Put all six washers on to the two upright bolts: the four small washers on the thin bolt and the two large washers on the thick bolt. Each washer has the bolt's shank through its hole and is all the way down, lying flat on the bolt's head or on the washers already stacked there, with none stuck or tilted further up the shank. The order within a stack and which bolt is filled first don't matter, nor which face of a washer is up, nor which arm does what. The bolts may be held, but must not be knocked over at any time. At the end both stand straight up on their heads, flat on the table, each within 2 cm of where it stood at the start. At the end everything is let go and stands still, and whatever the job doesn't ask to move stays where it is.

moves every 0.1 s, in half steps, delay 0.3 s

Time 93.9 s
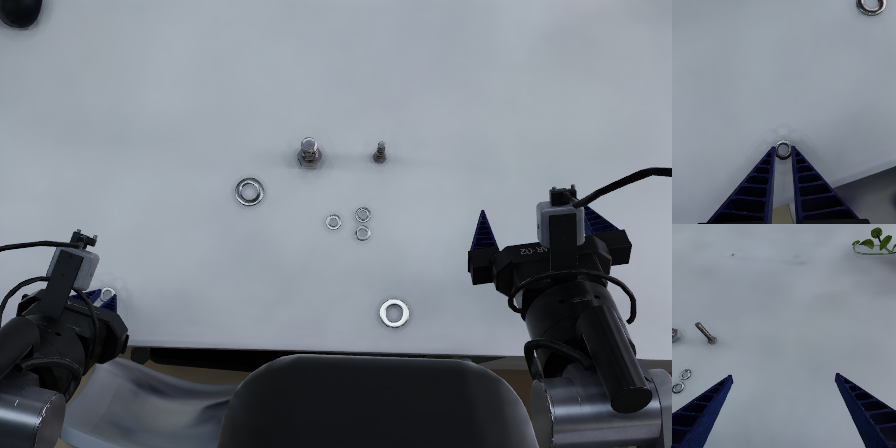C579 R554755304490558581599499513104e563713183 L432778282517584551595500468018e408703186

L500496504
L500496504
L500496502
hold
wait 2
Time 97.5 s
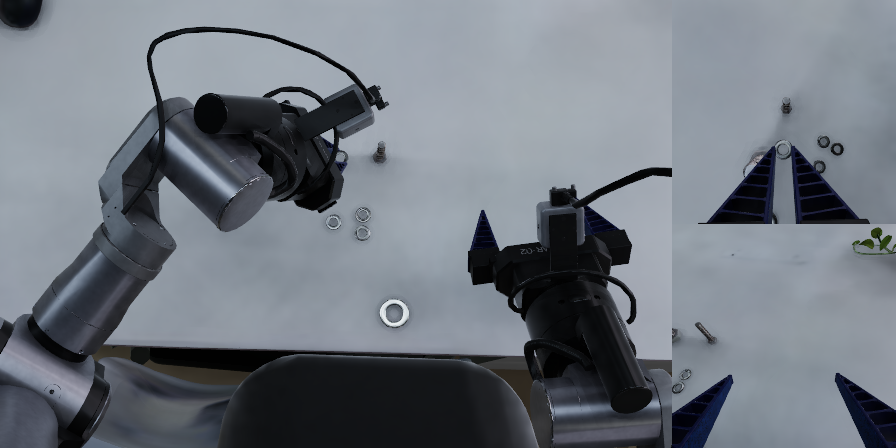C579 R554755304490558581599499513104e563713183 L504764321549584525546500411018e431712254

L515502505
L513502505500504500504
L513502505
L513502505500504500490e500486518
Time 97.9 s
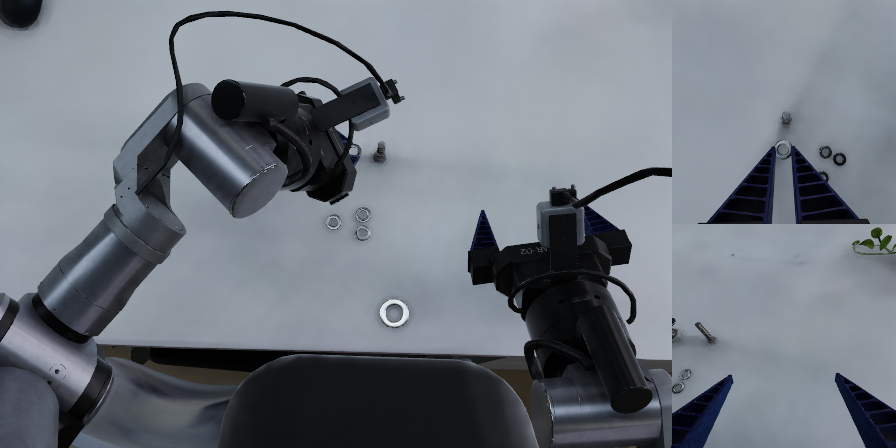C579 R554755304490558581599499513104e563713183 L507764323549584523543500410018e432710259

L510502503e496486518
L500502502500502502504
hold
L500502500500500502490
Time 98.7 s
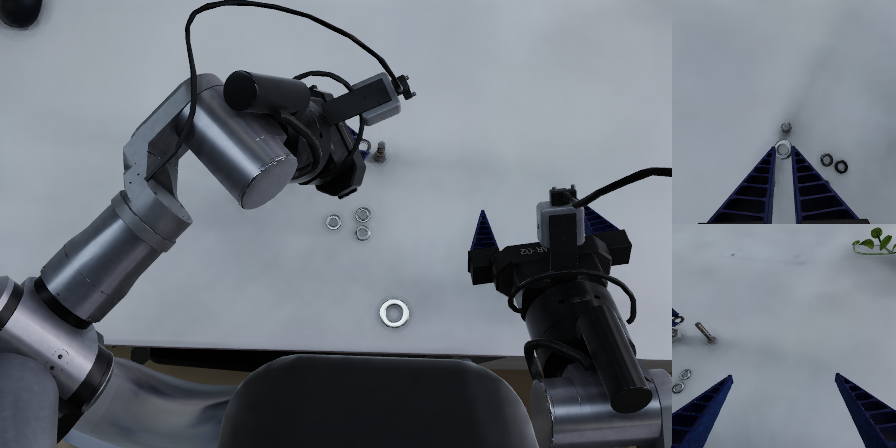C579 R554755304490558581599499513104e563713183 L509764324550584522540500408018e432708262

L517504506
L523502506500500500504
L518502504
L516500504500500500490
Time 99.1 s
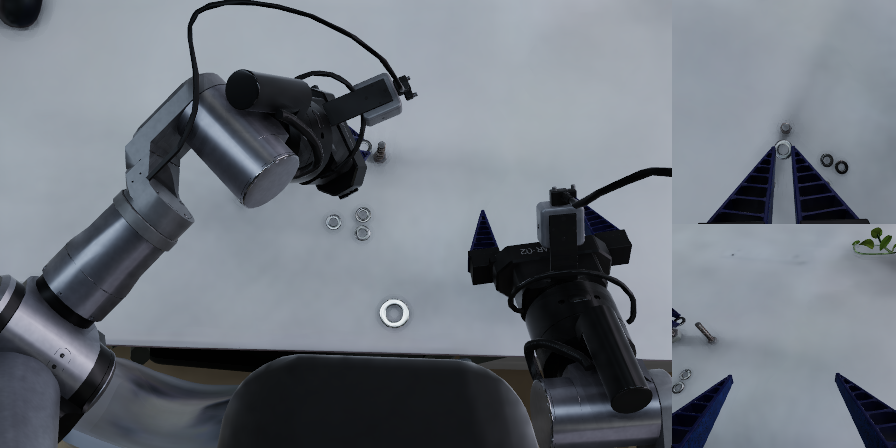C579 R554755304490558581599499513104e563713183 L510765324550584522540500408018e433708262

L515502505e502486516
L510500503500500500504e493486515
L502504502
L504506500500502500490
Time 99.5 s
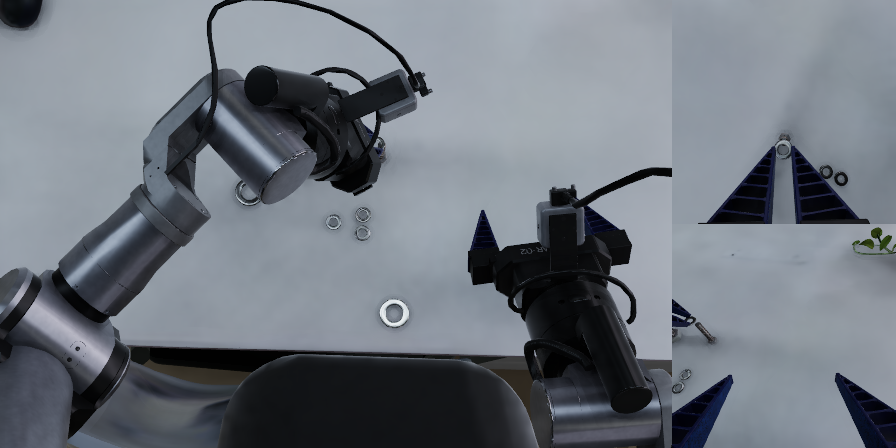C579 R554755304490558581599499513104e563713183 L514765325550584522540500408018e436707263

L504508500
L504506500500500500504
L502504500
L502502500500500500490e492496505
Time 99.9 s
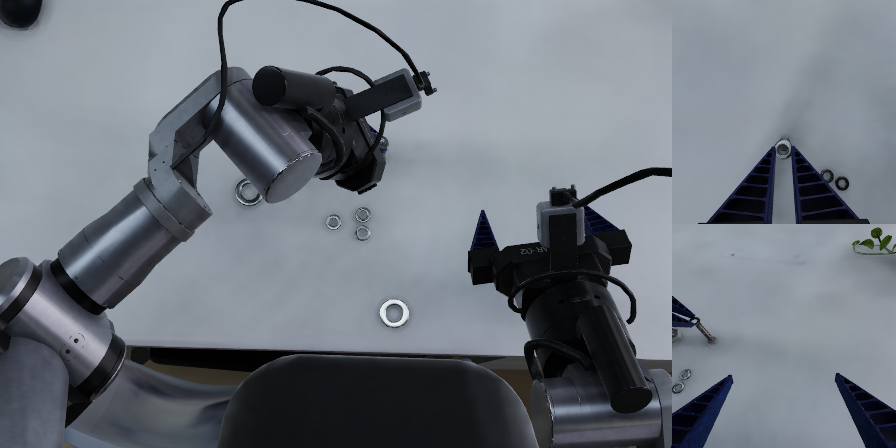C579 R554755304490558581599499513104e563713183 L515766325550584521540500408018e436705265

Le492494505
L500500500502502500504
hold
L500500498500500500490
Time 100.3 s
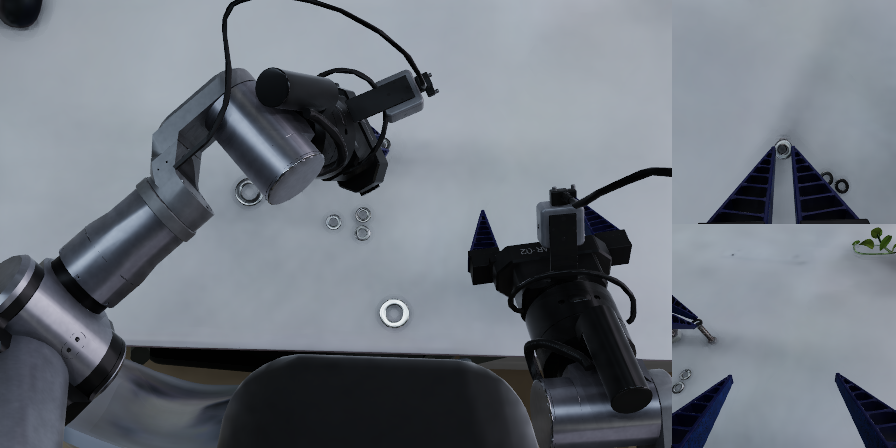C579 R554755304490558581599499513104e563713183 L515767325549584521540500408018e436705266

L500498502
L500498502500500500504
hold
L500502500500500500490
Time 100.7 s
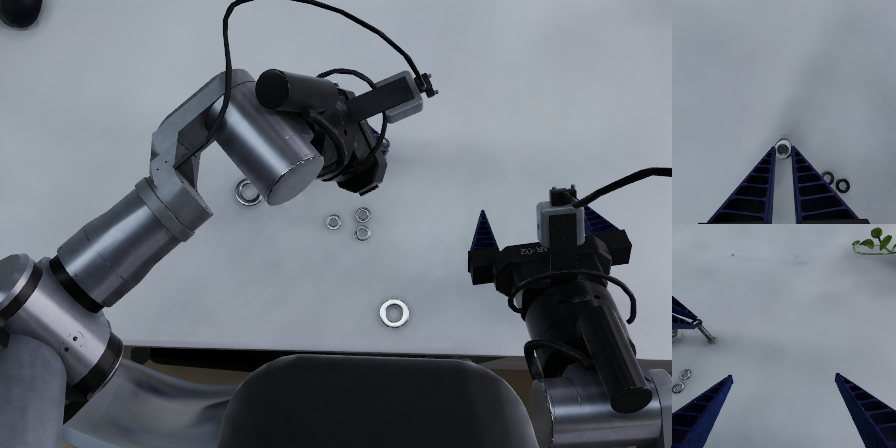C579 R554755304490558581599499513104e563713183 L515767325549584522540500408018e435705266

L500504500
L500504502500500500504
L500504500e493492507
L502504498500500500490e491492507
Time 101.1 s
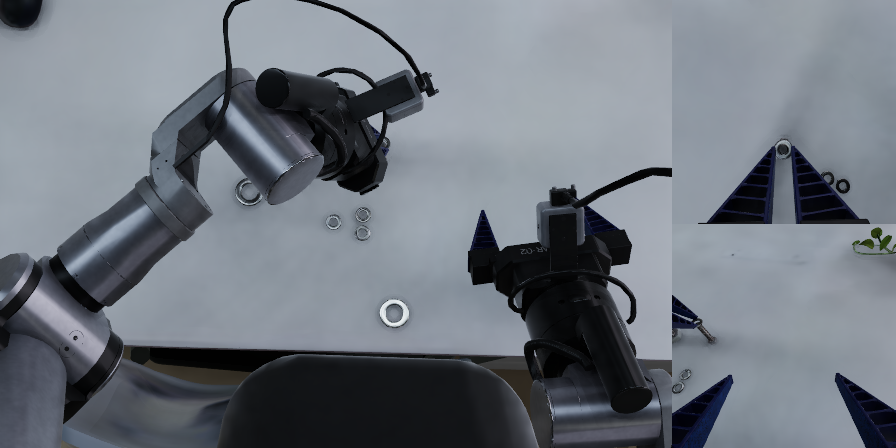C579 R554755304490558581599499513104e563713183 L515767326550584522540500408018e435705266

L498506500
L500506500500500500504
L500506500
L500506500500500500490
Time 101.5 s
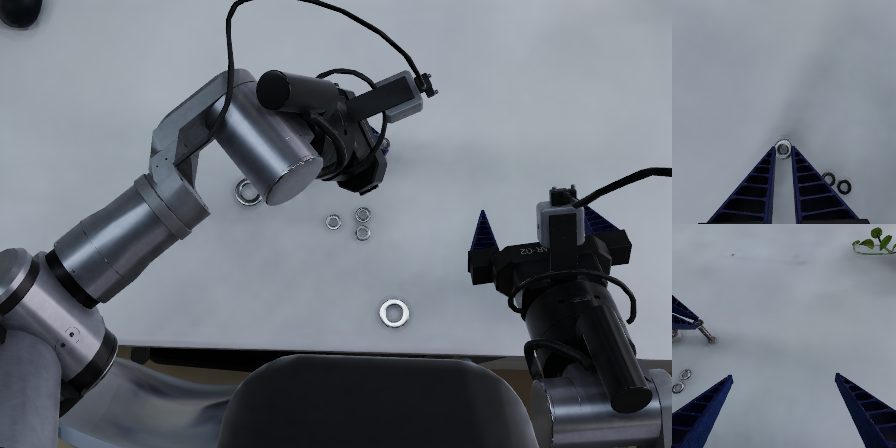C579 R554755304490558581599499513104e563713183 L515768325550584522540500408018e435704267

L500504498
L500502498500500500504
hold
L500502500500500500490
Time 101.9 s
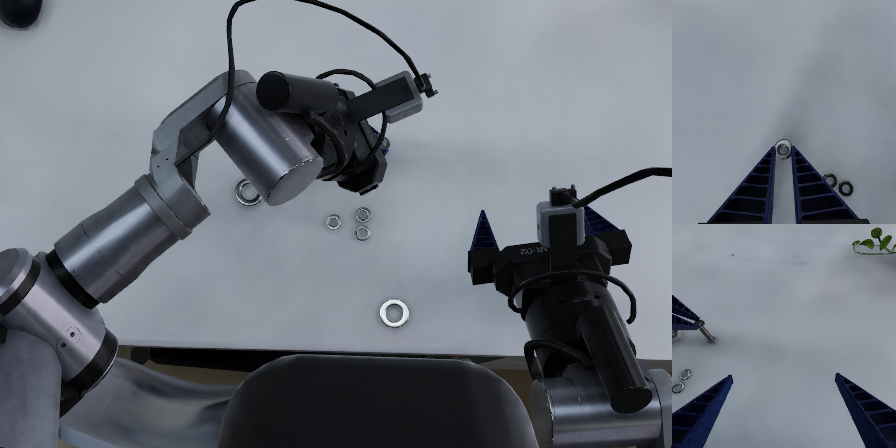C579 R554755304490558581599499513104e563713183 L515768326550584522540500408018e435704267

hold
L500508500500500500504
L500512500
L500520498500500500490
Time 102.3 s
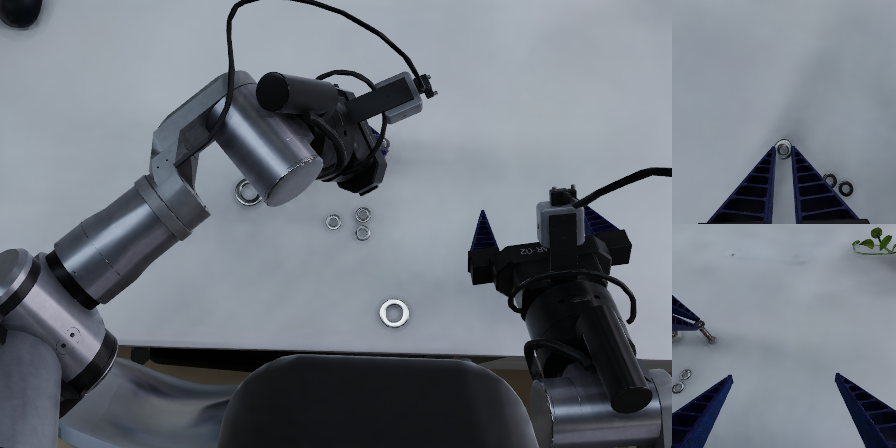C579 R554755304490558581599499513104e563713183 L515768326550584522540500408018e435704267

L500524498
L500526498498500500504
L500526500
L500524500500500500490
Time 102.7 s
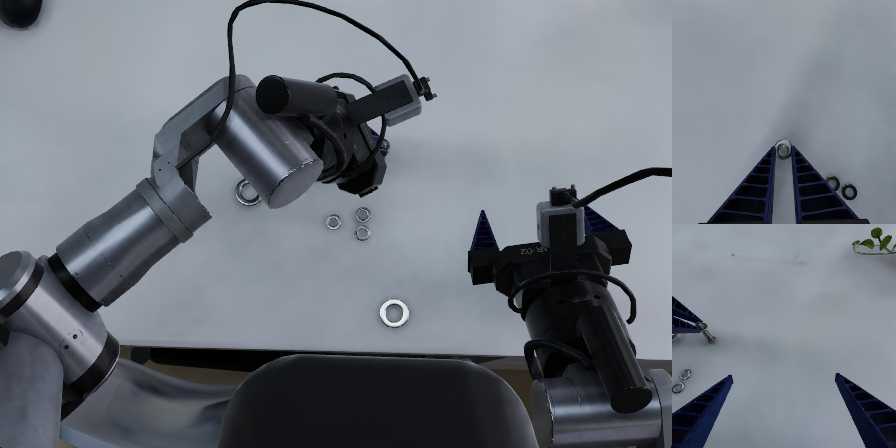C579 R554755304490558581599499513104e563713183 L515771326550584522540501408018e435704266

L500522500e500496504
L500520498500500500504e499494506
L496518502
L498512502500500500514
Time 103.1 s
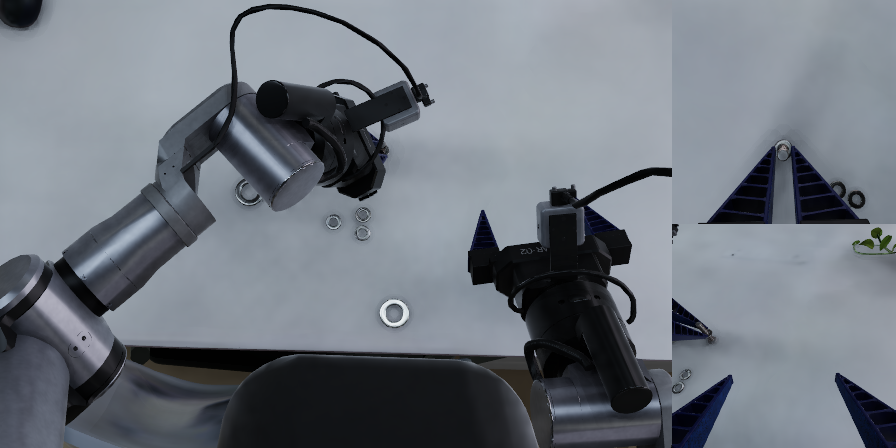C579 R554755304490558581599499513104e563713183 L515775326550584522540500408018e436705265

L500508500500500500514
L502498500500500500510
L500492500
L500470500
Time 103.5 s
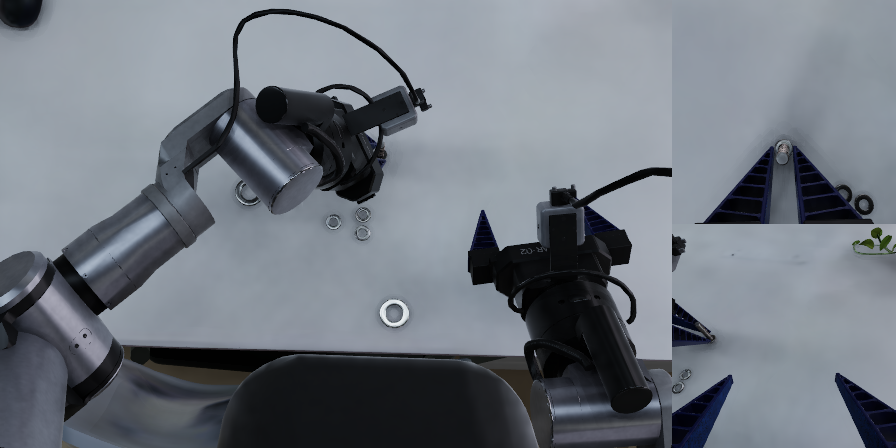C579 R554755304490558581599499513104e563713183 L515779326550584522540500408025e436705266

L500450502
L505432506
L502428504e482476520
L480438498500494500518
